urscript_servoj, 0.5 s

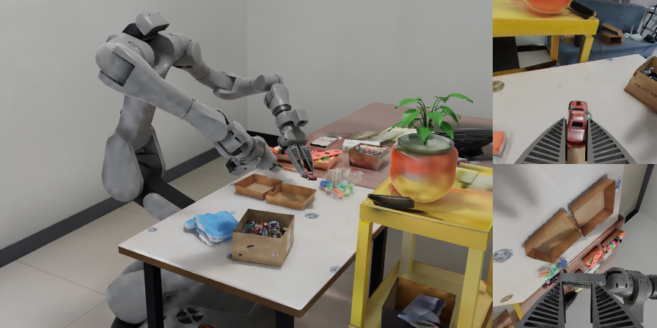R joints 49 -67 -149 -110 -76 14 -36, 456 -50 183, 13 87 -47, -69 42 59, 36. L joints 64 56 11 -126 -67 54 -4, 524 78 117, 52 -62 -59, -66 -73 18, 26. Camera 965 -1730 818, -32 88 -34, 94 34 0
servoj([0.8556, -1.1653, -2.6047, -1.9151, -1.3291, 0.2374, -0.6319]) # right
rq_move(178) # right
servoj([1.1231, 0.9770, 0.1999, -2.2032, -1.1780, 0.9376, -0.0641]) # left
rq_move(200) # left

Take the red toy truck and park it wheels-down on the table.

servoj([0.9520, -1.1958, -2.6316, -1.9545, -1.1044, 0.4321, -0.4388]) # right
rq_move(176) # right
servoj([1.0114, 0.7371, 0.3310, -2.1090, -1.1559, 1.0294, 0.3041]) # left
rq_move(209) # left
